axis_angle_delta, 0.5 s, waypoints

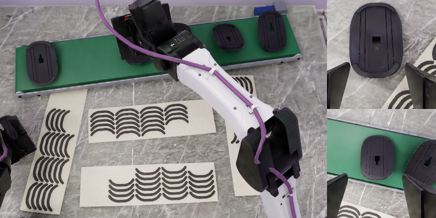R 491 50 169, 73 33 -60, 39 -92 -3, 85. L 233 383 49, 63 38 -68, 52 -85 0, 85. Camera 2 -5 863, 39 -1 -92, 3 -100 2

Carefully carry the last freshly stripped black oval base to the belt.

right position: -4.5 -6.7 3.1; rotation: -0.64 0.73 0.23 3.5; gripper: 8.6
left position: 0.0 0.0 0.0; gripper: 8.6
